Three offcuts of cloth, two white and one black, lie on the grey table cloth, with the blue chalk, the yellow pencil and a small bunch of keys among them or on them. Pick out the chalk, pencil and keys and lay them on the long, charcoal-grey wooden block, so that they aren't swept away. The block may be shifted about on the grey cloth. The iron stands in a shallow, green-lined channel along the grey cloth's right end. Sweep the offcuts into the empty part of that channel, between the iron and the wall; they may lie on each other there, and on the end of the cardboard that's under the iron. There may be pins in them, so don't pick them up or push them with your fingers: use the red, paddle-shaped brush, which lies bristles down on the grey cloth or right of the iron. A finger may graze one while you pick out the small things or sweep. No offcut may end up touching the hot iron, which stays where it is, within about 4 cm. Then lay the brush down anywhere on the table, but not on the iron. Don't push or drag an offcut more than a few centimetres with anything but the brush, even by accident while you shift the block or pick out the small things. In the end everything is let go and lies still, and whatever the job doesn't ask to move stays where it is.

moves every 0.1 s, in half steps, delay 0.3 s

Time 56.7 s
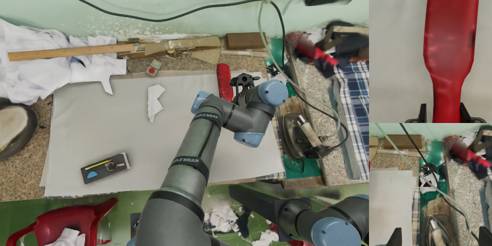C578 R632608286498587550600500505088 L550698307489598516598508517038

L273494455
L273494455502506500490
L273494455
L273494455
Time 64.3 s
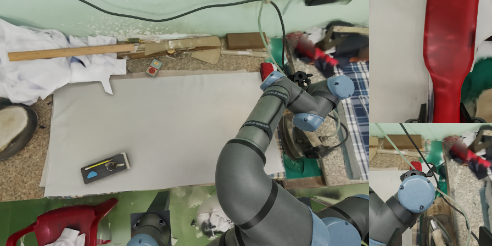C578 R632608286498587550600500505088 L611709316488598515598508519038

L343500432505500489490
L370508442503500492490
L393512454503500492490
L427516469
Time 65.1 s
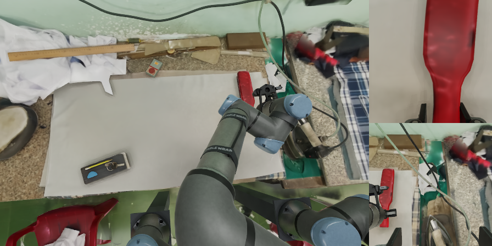C578 R632608286498587550600500505088 L581708302495598518598501519038

hold
hold
hold
hold
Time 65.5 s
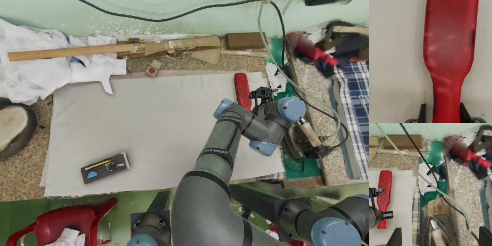C578 R632608286498587550600500505088 L578710301496598518598500519038

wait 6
L500500498500500502522
L500500498500500502522
L500500498500500500522
L500498500500500500522
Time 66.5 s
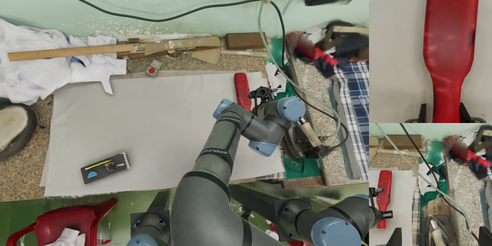C578 R632608286498587550600500505088 L578710302497598519598500519038

L502478496500500500517
L503456492
L504416484
L506382477
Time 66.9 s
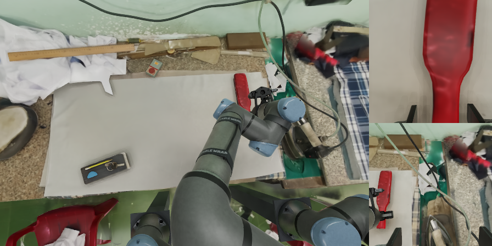C578 R632608286498587550600500505088 L578710301496598519598500519060

L506356473
L505340469
L505352471
L504368476
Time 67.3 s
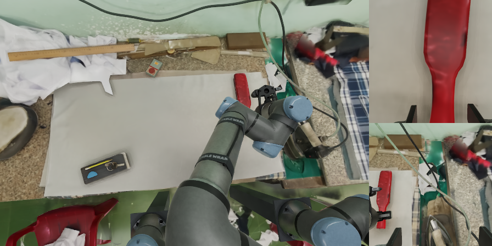C578 R632608286498587550600500505088 L579701300496598519598500519060

L502408482
L501442488
L501468494
L500484498
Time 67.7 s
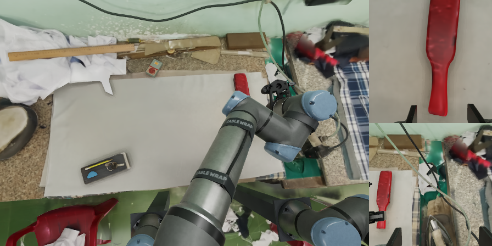C578 R632608286498587550600500505088 L579683296496598519598500519060

L500492500
hold
hold
hold
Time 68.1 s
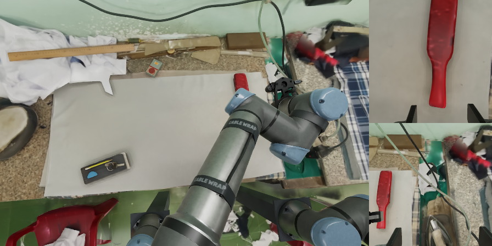C578 R632608286498587550600500505088 L579678295496598519598500519060

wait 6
L500504498
hold
hold
hold
hold
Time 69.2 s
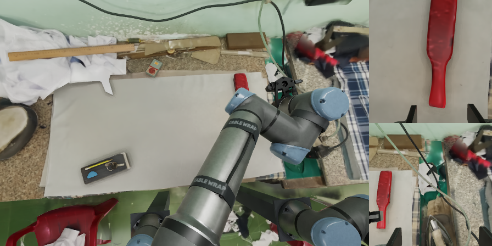C578 R632608286498587550600500505088 L579677296496598519598500519060

hold
hold
hold
hold
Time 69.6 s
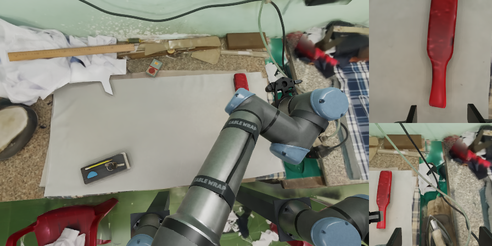C578 R632608286498587550600500505088 L579678295496598519598500519060

hold
hold
hold
hold
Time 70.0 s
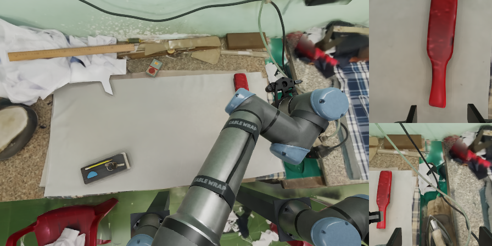C578 R632608286498587550600500505088 L579678295496598519598500519060

done
